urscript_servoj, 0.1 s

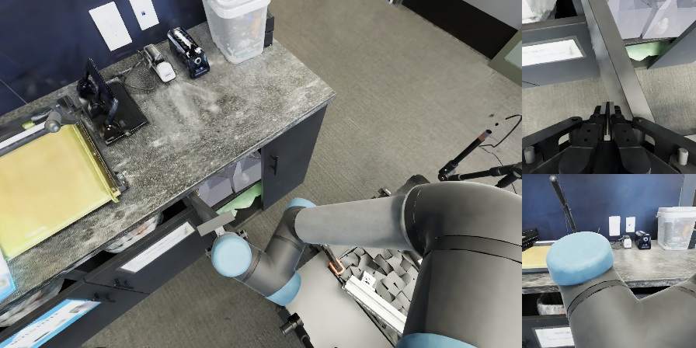R joints -152 -51 112 -168 -101 32, 513 366 328, 35 -4 -94, -10 -100 1, 1. Camera 298 384 1147, 37 -25 -89, -56 -83 0
servoj([-2.6564, -0.8969, 1.9565, -2.9339, -1.7695, 0.5528])
rq_move(251)

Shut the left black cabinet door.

servoj([-2.6900, -0.9024, 1.9744, -2.9600, -1.7600, 0.5142])
rq_move(255)
